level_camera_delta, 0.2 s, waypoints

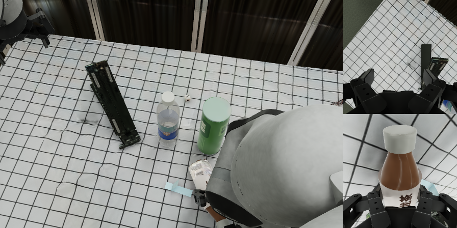R 97 835 262, -36 85 37, -92 -25 -30, 53. L -309 536 467, -12 97 21, 87 0 49, 85. Camera 864, 0 86 51, 100 0 0

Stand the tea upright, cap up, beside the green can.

R501475499501499501460 L500500500500500500501
